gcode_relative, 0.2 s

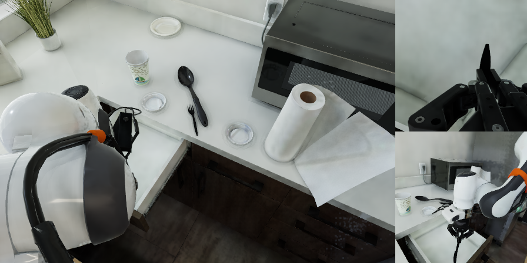R 381 369 -25, 0 -2 -100, -79 -61 2, 11. Camera 149 -121 799, 50 31 -81, 53 -85 0

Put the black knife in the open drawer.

G91 G1 X0.7 Y0.0 Z-40.2 A0.0 B0.0 C0.0 S0.0
